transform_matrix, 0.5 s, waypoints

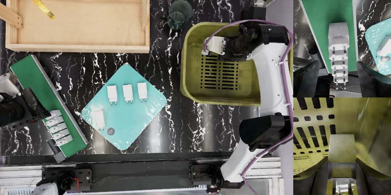R 498 -385 69, 11 -10 -99, 99 -6 12, 36. L 267 341 156, 12 1 -99, 38 -93 4, 56. Camera 313 0 741, 1 -4 -100, -2 -100 4
right matrix: 0.067 0.992 0.110 0.498 0.993 -0.056 -0.103 -0.385 -0.096 0.116 -0.989 0.069; gripper: 0.036
left matrix: 0.919 0.376 0.119 0.267 0.378 -0.926 0.008 0.341 0.114 0.038 -0.993 0.156; gripper: 0.056

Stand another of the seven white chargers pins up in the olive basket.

right matrix: 0.081 0.992 0.096 0.494 0.993 -0.072 -0.092 -0.390 -0.084 0.103 -0.991 0.071; gripper: 0.025
